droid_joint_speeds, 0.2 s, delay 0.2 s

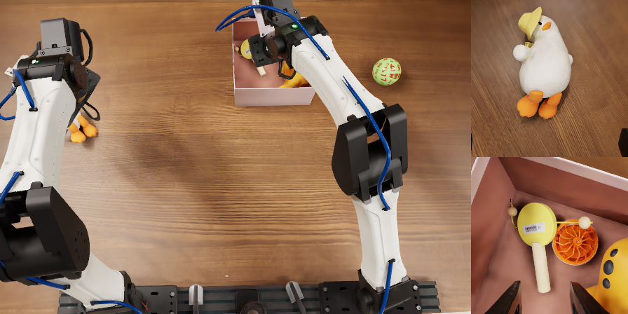R joints 20 136 120 -43 1 1, 553 -53 101, 48 15 -87, 31 -95 0, 33. L joints 7 103 86 -54 -25 -53, 392 368 168, 23 44 -87, 90 -44 1, 95. Camera 39 30 893, 30 -1 -95, -3 -100 0

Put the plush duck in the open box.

[-0.04, -0.45, -0.36, -0.11, -0.03, -0.05, 0.00, 0.00, 0.00, 0.00, 0.00, 0.00, 0.00, 0.00]
